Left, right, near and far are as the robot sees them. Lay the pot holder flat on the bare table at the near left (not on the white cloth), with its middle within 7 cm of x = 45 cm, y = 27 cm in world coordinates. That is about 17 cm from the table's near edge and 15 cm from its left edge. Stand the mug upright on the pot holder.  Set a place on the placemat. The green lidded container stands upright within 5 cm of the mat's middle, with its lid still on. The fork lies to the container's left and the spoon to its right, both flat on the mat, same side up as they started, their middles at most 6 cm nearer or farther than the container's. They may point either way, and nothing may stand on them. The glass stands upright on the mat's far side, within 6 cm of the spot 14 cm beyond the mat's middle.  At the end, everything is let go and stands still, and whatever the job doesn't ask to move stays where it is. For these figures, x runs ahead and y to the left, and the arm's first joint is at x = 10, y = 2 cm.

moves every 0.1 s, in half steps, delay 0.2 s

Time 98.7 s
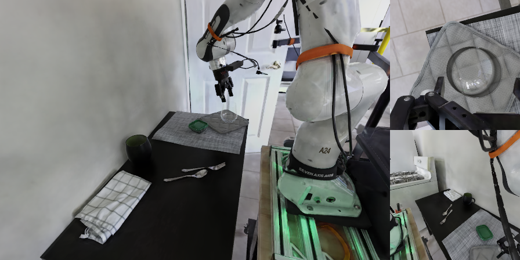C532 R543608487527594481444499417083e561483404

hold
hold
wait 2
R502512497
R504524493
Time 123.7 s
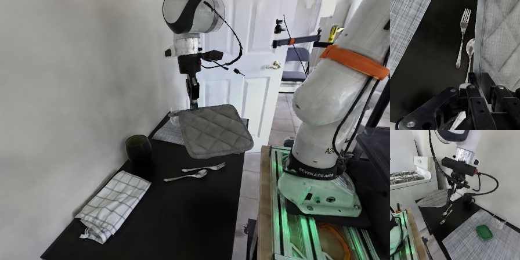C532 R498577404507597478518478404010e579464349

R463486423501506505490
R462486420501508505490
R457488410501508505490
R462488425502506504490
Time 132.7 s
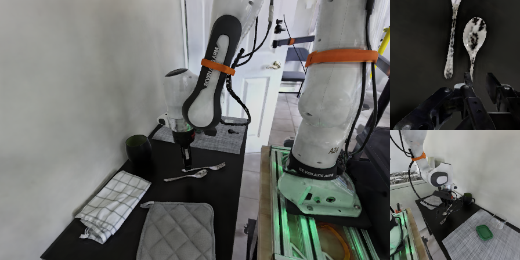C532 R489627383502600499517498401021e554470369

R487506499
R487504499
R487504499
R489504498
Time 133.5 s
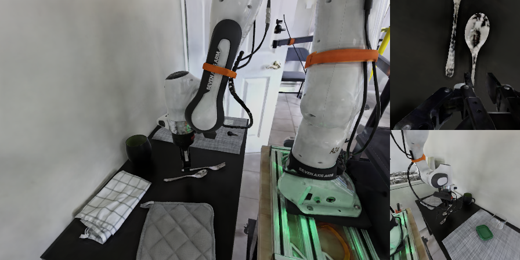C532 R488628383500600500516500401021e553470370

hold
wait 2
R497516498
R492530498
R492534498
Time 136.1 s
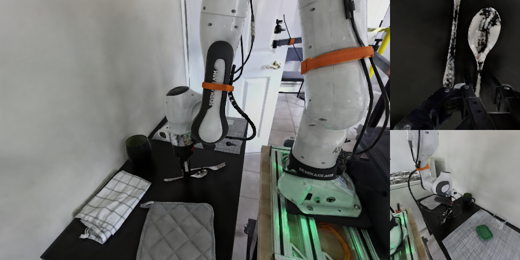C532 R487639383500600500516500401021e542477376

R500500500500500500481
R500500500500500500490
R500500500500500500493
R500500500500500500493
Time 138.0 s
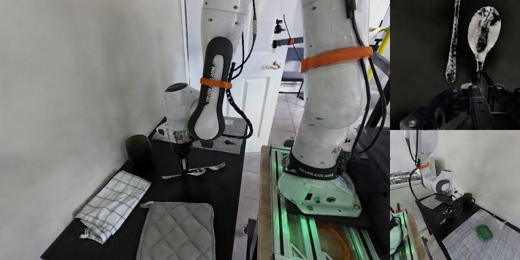C532 R485635385499600499513499401007e545475375

R554424587502508497493
R548446555
R545456553499504497493
R544460558497504498493
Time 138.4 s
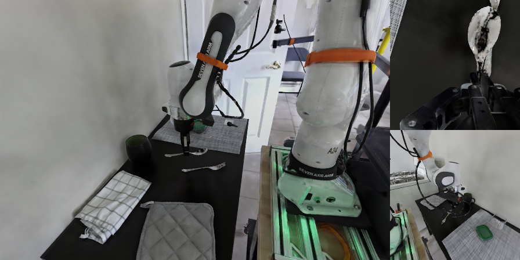C532 R487624399499600501507501400007e555470372

R547458573497506498493
R540462562
R535464569497504498493
R533466569497506498493
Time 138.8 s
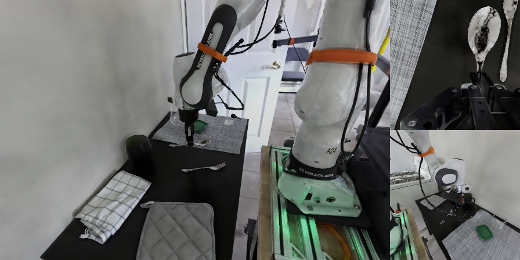C532 R492619408499600501503501400007e560468371

R534466579497506498493
R529472564
R529476567496504500493
R530480570496506500493
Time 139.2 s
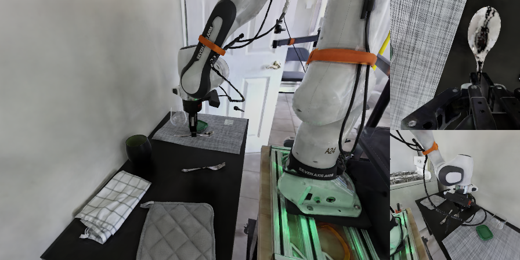C532 R496615421500600502497502400007e562468372

R531484580496506500493
R526488565496504500493
R524496568494504499493
R522502572494504499493
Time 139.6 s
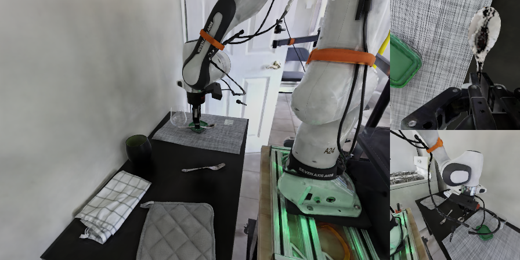C532 R500612433499600503492502400007e563468374

R523504585494506499493
R520506571494502499493
R521510574494502499493
R521512576494502499493
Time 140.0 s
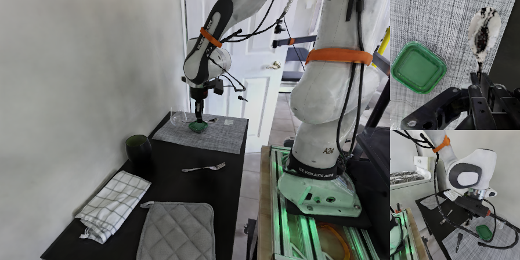C532 R503612444499600502487502401007e563469378

R522514586494504499493
R518512570494502499493
R518514574494504499493
R517518576496504500493
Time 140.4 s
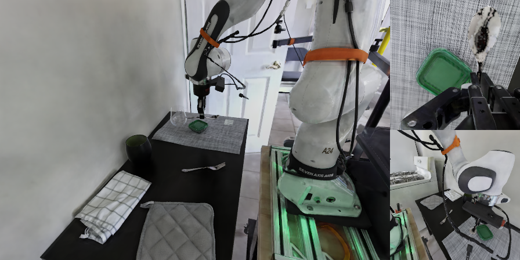C532 R506613455500600502483502401007e561472384

R518520586496504500493
R517516569
R516522573494502499493
R515524575494504499493
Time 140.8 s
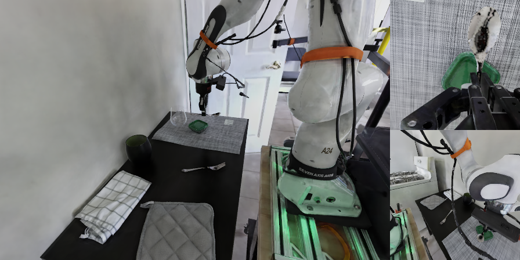C532 R508615465500600502479502402007e560475390

R516528585495504501493
R511524570
R511530570495502501493
R510536572495504501493
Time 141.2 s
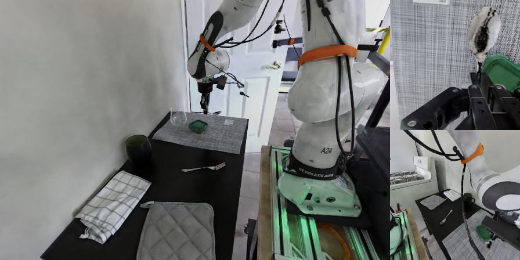C532 R512619478501600502474503404007e558480398

R510540576495506501493
R507532558493504503493
R503540549493504503493
R500540538493502503493
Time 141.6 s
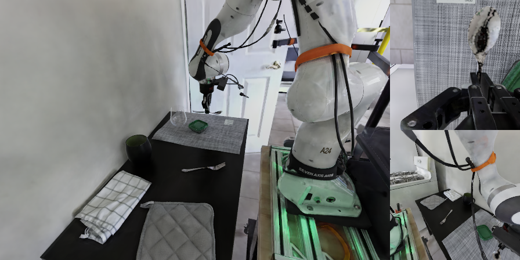C532 R514624488501600503470503405007e556486405

R497538531493502503493
R496526521492502505493
R496524514494502506493
R495522509494500506493
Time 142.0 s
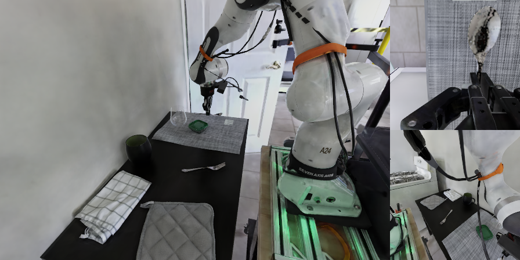C532 R515631494502600502468503405007e554491410

R494520506494500506493
R493514503497500505493
R492512502497500505493
R492512502497500505493
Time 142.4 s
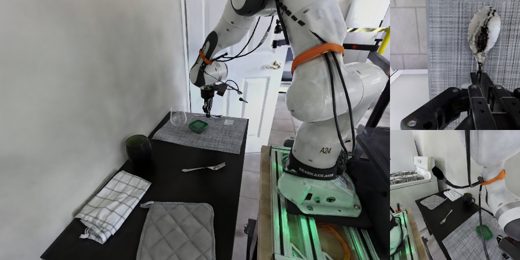C532 R516635495503600501467502406007e554495413

R491510504499500506493
R491510504499500506493
R491510504499500506493
R491508504499500506493
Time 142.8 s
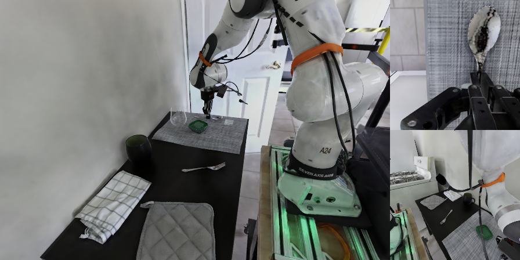C532 R516637495503600501467502406007e553496414

R491504504499500506493
R491502504499500506493
R492500502499500506493
R492500502499500506493
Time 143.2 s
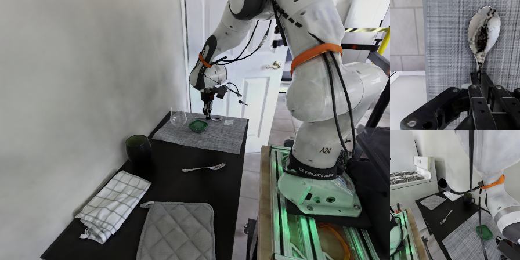C532 R516638495503600501467502406007e553497414

R492500502499500506493
R492500502499500506519
R495500501497498505519
R495500501498498503519
R497500501498498503511
hold
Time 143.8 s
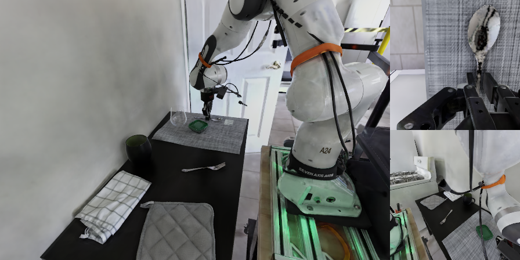C532 R515639496501600500467501406019e553497415

hold
hold
hold
hold
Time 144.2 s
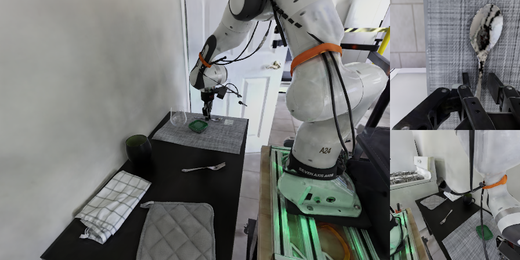C532 R515639496500600500467500405026e553497415

hold
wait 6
R499476497
R500452496
R482418475503510499500
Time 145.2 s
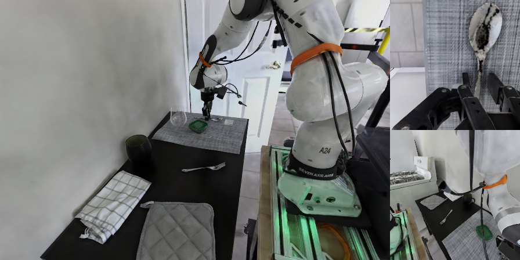C532 R515639496500600500467500405026e553497415

R466388451504522500500
R446378420506532501500
R436380390508538502500
R443400386507538500500
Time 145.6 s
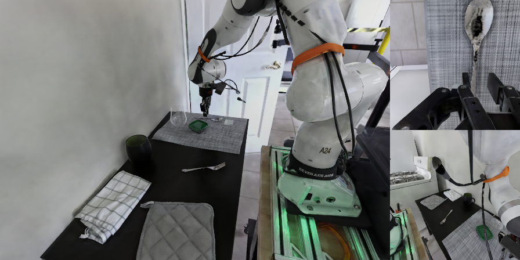C532 R512632496499600501465500406026e554494413

R456418391508536498500
R468432403508534498500
R489454430507524497500
R489458437508524498500
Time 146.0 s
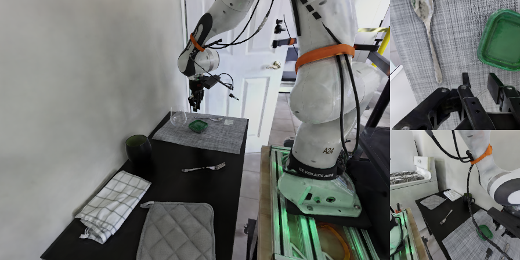C532 R498616482498600504449502414026e552483399

R485458437508526498500
R475454430509528496500
R483462443509522496500
R479460438509522496500
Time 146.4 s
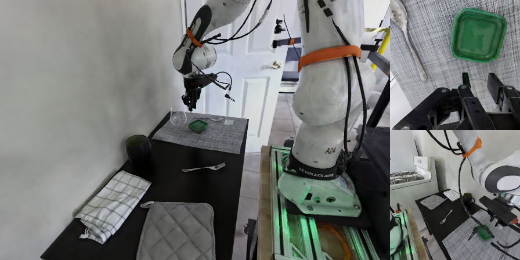C532 R494611474498600505441502419026e552479393

R480460436509524496500
R474456428509526496500
R484464441509522496500
R482464437509522496505
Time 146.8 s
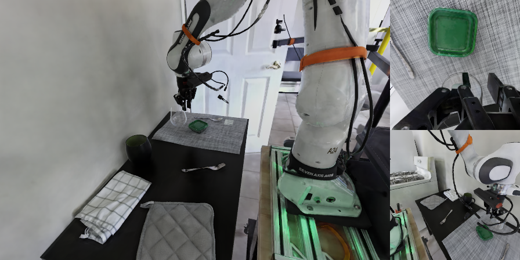C532 R486606465498600508432505426026e552476387

R481466435509524496505
R472464427509528496500
R483470440507522497500
R479472438507522497500
